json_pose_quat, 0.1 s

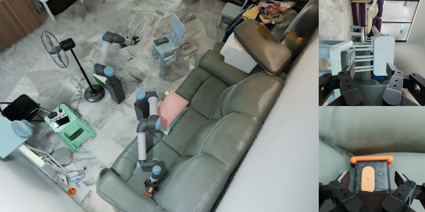R -671 -962 489, -57 -13 -81, -21 98 -1, 85. L 759 501 428, 92 -40 0, 0 0 100, 59. Camera -780 -1187 2771, 34 29 -89, 64 -77 0
{"right": {"position": [-0.671, -0.962, 0.489], "rotation": [0.306, 0.101, -0.946, 0.038], "gripper": 0.085}, "left": {"position": [0.759, 0.501, 0.428], "rotation": [0.592, 0.591, 0.388, 0.387], "gripper": 0.059}}

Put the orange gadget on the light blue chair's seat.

{"right": {"position": [-0.672, -0.963, 0.484]}}
